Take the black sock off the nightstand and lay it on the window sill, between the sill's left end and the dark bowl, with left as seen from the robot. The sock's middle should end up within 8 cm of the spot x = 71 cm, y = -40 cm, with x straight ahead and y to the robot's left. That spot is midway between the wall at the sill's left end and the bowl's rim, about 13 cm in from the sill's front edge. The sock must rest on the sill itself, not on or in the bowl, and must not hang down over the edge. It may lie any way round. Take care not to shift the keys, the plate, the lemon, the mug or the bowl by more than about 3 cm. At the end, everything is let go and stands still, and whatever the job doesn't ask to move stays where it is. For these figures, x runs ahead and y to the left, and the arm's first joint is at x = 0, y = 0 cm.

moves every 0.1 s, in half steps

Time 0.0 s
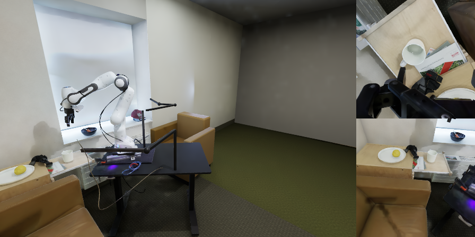C515 R260617604490599504520506402089e381519617

R482508498499510499500
R463518495499520499500
R428534489497538497500
R396546483496552496500
R369556480495562494494
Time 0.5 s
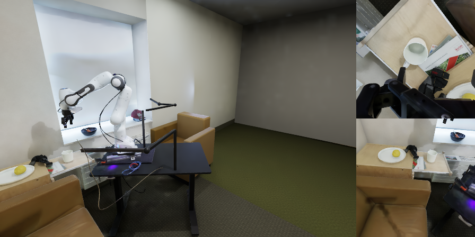C515 R253621603491600504502504400088e372519616

R353564479493568493494
R344570478493572493493
R341572478493574493500
R343576477495574494500
R344578478495574494500
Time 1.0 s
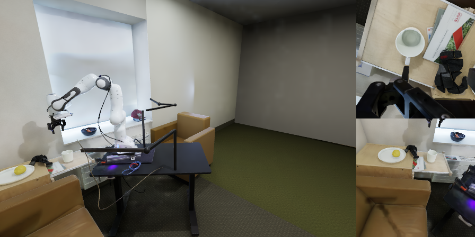C515 R230633599497600502458500409080e342522614

R350582478495572494495
R354586480495572494495
R355600482499552496500
R358610482500530497500
R373614484501514499500
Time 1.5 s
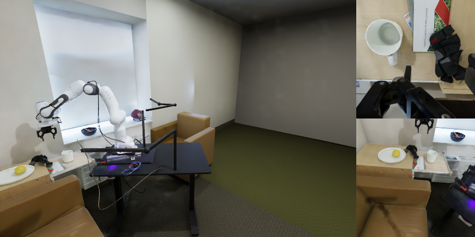C515 R208650595501600499430500428075e316535613

R389612486503506500500
R411594491
R428574494
R449542497
R463516501
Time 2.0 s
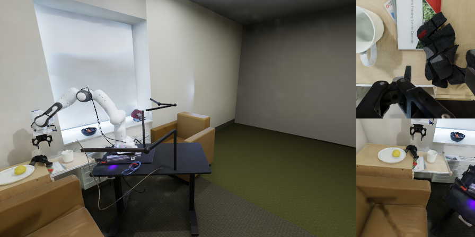C515 R197667593502600498429500429075e302548611

R474500501
R481492503
R484492503
R487494503
R491498502
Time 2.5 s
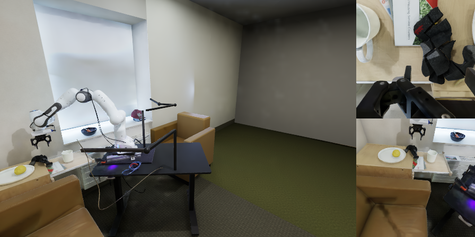C515 R195666594500600499429500429075e301549611

R496500501
hold
hold
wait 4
R497514500
R493530498499496499500
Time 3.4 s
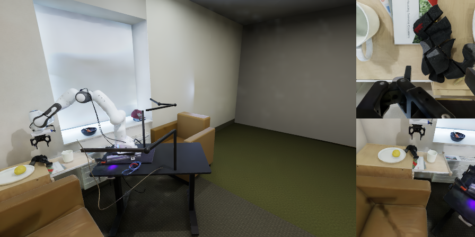C515 R194667594500600500429500430075e300551610

R482564498499492499500
R472592496500488500500
R463614495499486501500
R458624492497484503500
R461622492498486504500
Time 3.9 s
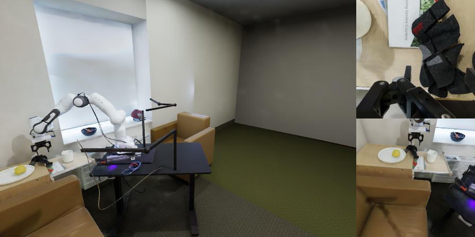C515 R192684594503600501432502427075e294560610

R464614492498490504500
R471596494497492505500
R475578496497494505500
R477558499497494505500
R480542499498496504500
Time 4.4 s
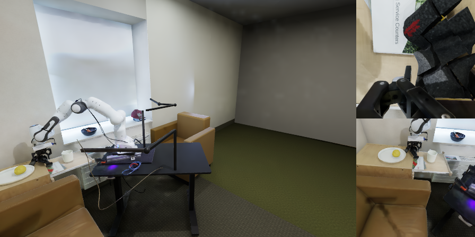C515 R190700593503600500434502425075e288573609

R483524499500496506500
R485512498500496506500
R487504498500496506460
R489502499498496504460
R492504500498496504460
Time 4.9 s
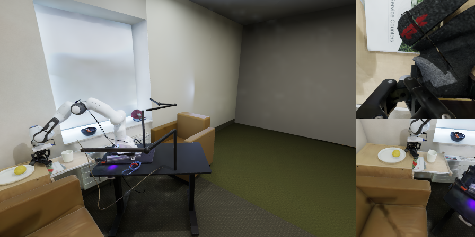C515 R188701593502600501434502425056e288575609

R497508500497496503460
R502512496497496503460
R501514489497496503460
R501516486496496504469
R498520480494496505480
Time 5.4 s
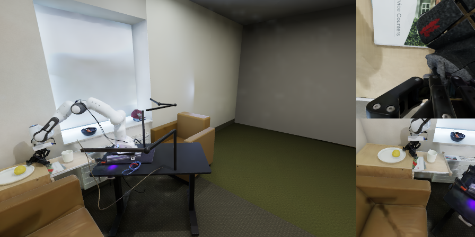C515 R188700596503600503434504425010e288574609

R499520477494496505490
R499520477494496505491
R500520479493496504491
R500520479493496504491
R500520479493496504491
R500520479493496504491
R500520479493496504491
R500520479493496504491
R500520479493496504491
R500520479493496504491
R500520479493496504491
R500520479493496504491
R500520479493496504491
R500520479493496504491
R500520479493496504491
R500520479493496504491
R500500479493496504491
R500478479493496504491
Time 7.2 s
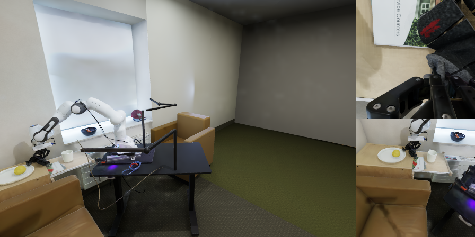C515 R188700595502600503434504425009e288573609

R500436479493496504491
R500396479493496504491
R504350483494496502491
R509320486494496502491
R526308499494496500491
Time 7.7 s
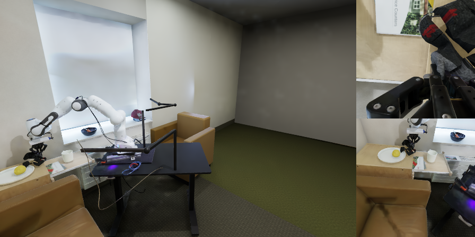C515 R184682594500600503434502425007e292565609

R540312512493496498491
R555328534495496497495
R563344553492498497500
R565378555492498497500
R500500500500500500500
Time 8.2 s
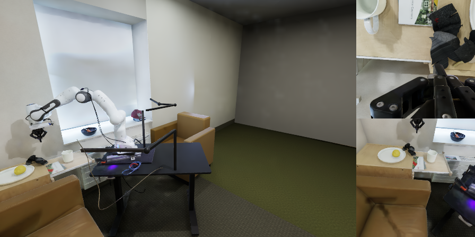C515 R187652601499600503433502425000e301550612

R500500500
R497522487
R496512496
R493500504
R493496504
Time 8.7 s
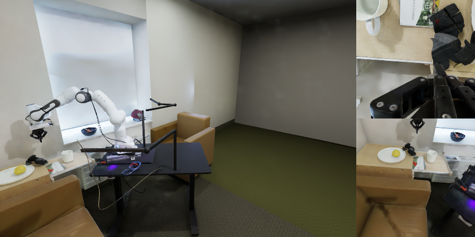C515 R187654600500600503434503425000e301550612

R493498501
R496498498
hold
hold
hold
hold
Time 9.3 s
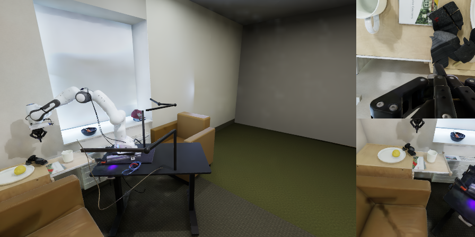C515 R187653600499600503434502425000e301550612

hold
hold
hold
R495516494499486499517
R486532491497470500517
R478546485496454498535
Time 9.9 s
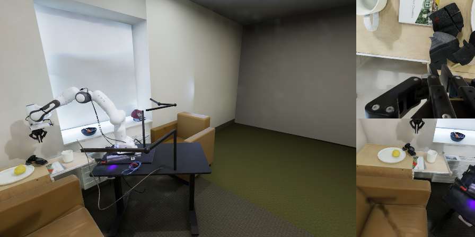C515 R186655600499600503440502420015e300551611

R470556481496446498525
R463558482496440498540
R457558482494438500535
R457554485494442500540
R458548486494446500532
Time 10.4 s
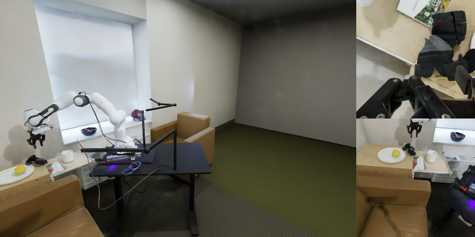C515 R182666596500600502472502404057e295559612

R465532491494462500523
R475516496496478501513
R482502500497490500500
R487496501
R490492501
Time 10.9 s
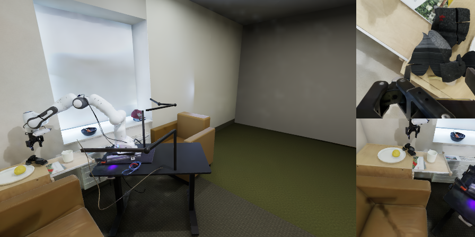C515 R179669595499600501484501401075e292564612

R496494501
R498498504
R501500504
hold
hold
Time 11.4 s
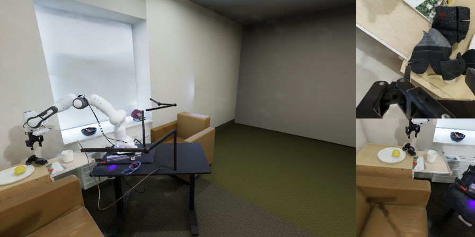C515 R178669595500600500485500401075e291565613

hold
hold
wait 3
R500518500500496500500
R500538500500492500500
R499576499501486499500
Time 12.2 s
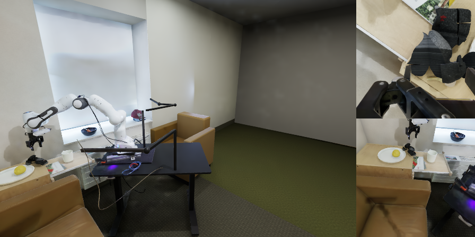C515 R179671595501600500487500401075e291566613

R493608498500482500500
R489626497500484503500
R483634496500488503500
R483616496500492506500
R480596496500496506500
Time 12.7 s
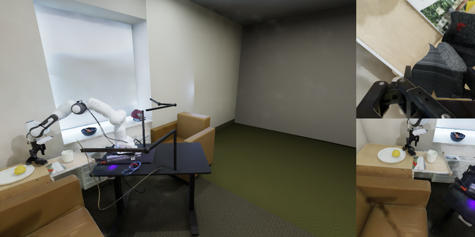C515 R181693595503600500495500400075e287577613

R479568495500498506500
R480548496500498506500
R480526496501498507500
R483512496501498507500
R485504498502498506460
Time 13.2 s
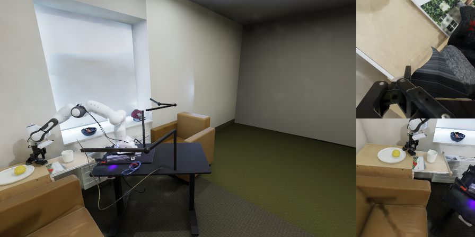C515 R180701595503600500495500400074e285584613

R486500496502500506460
R487502498501500504460
R490502498501500504460
R493504501501500504460
R496506501503500503460
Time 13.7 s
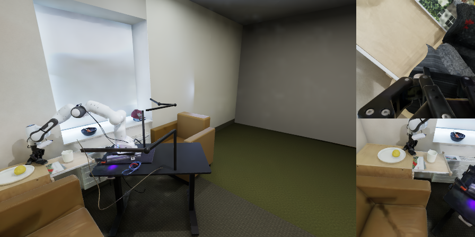C515 R178700594501600500496500400027e285584612

R499506501501500501469
R503508503500500500477
R503508503500502500477
R503508503500502500477
R503508503
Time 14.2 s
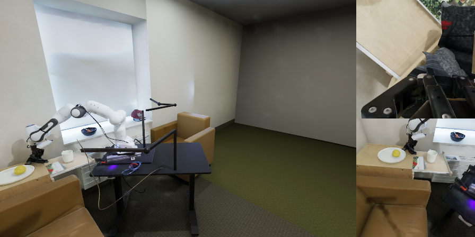C515 R178700594500600500496500400022e285584612

R503508503
R503508503
R503508503
R503508503
R503508503
R503508503
R503508503
R503508503
R504508502
R504508502
R504508502
R504498502
R504486502
R505468503
R505452503
R507428502
R510408502
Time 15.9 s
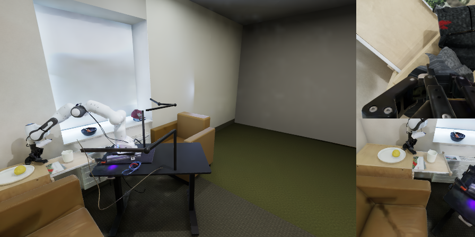C515 R175696595498600501496501400020e286582612

R517380501
R525360501499502493490
R535344506499502493490
R543336510498502491490
R554338522498502491490
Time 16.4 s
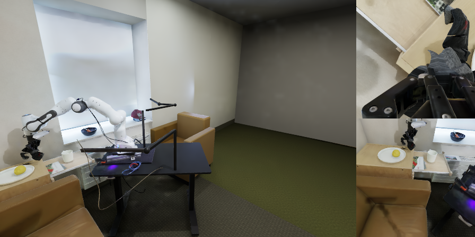C515 R173673596497600502496502400020e289571612

R563342535498500491490
R571360547495500491490
R576376553495500491490
R574406544495500491490
R569428532496498493490
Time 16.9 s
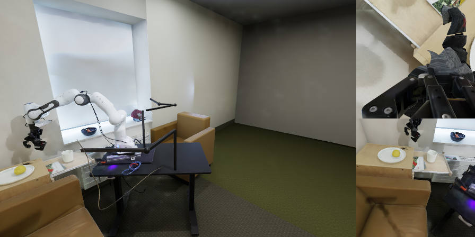C515 R178651604497600502495502400020e296556616

R560456513496498493490
R551474500496498493490
R544484496496498493490
R537488494495498494490
R534486494495498494490
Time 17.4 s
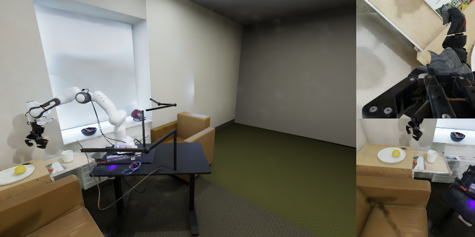C515 R181648606498600502495502400020e299552616

R532484493495500494490
R529484496496500496490
R521488497
R514494498
R507500499
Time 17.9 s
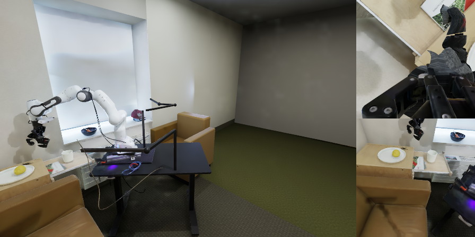C515 R185646605500600501495501400020e301549617

R501504499
R497506500
R494504500
R492502500
R492502500
R492502500
R492502500
R492502500
R492502500
R492502500
R492502500
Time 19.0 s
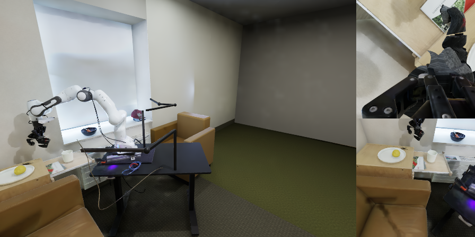C515 R185646605501600500495500400020e301549617

R494502500
R494502500
R497502500
hold
hold
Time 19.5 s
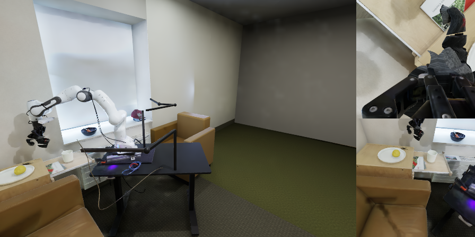C515 R185646605500600500495500400020e301549617

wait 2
R510500515
R521500532501500501490
R540500560501502504490
R557500583502502506490
R584494610505502506490
R604490627507502507490
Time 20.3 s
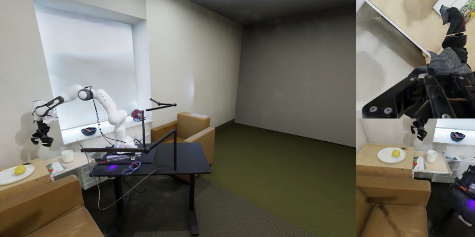C515 R188648617498600501494501400020e304545621

R618486633508502509490
R627486636506504510490
R631488635505504509490
R633488631505504509490
R627490631505504509490
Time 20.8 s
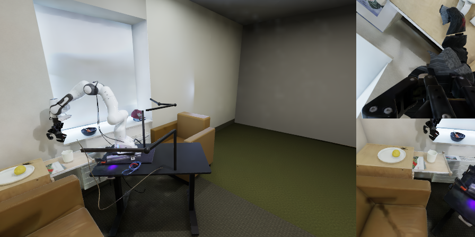C515 R203648644492600505491504401020e317534627

R618492630506502510490
R603494634505502512490
R590498637505502512490
R558502641505502512490
R533506642506502513490
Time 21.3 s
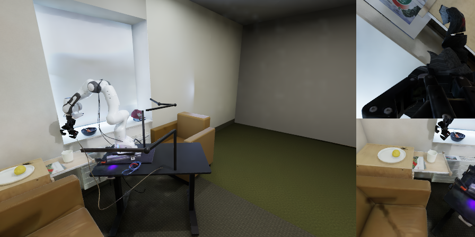C515 R216648672486599509488507401020e324530632

R489512633508500515490
R450520625508500515490
R410530609508498515490
R381536603508498515490
R369548600508498515490
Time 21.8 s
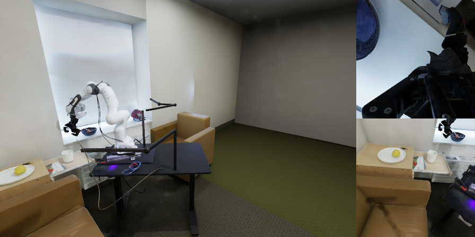C515 R207650693477596514487511402020e318537639

R365556601508498515490
R381572598508498512490
R395584593506500510490
R417592582504500507490
R433594573504498504490
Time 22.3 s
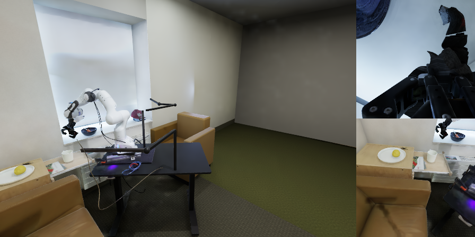C515 R190663708472595517486513402020e304555648

R448588562
R454580554
R462570547502498506490
R465562542
R469556538
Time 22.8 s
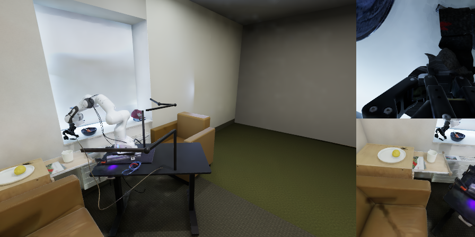C515 R184678716471594518486514402020e298570654

R471550534
R476534524
R481518514
R487508506
R491502502
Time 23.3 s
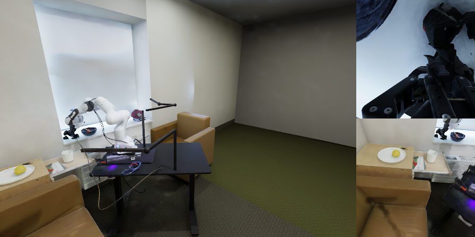C515 R181683720470594519486515402020e296578655

R496502498
hold
hold
hold
hold
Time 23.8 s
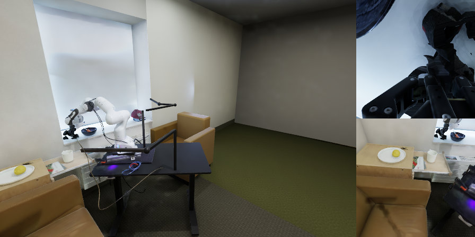C515 R181683720469593518487514402020e296579656

hold
hold
hold
hold
R503498500500500500533
R503498500500500500533
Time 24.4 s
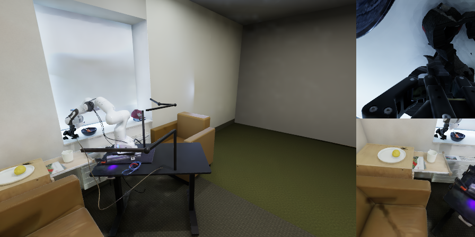C515 R181683720469593518487514402025e296579656

R503496500500500500532
R504492499500500500523
R504488499500500500513
R506484498
R509474495
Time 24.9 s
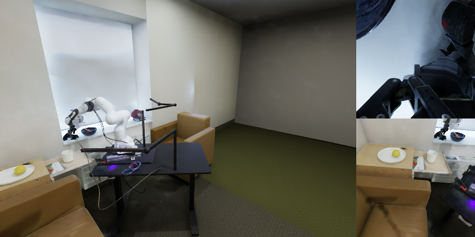C515 R181683720469593518487514402053e296578656

R512462492
R525428486
R540396478
R556368469500502497518
R567350461500502497518
